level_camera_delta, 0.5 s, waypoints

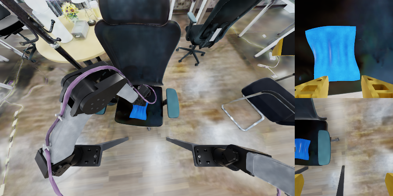R 356 135 173, 0 89 45, 100 2 -2, 93. L -49 642 230, 9 96 26, 97 -3 -22, 34. Camera 848, 0 93 38, 100 0 0

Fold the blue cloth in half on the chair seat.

L531657507495506496500
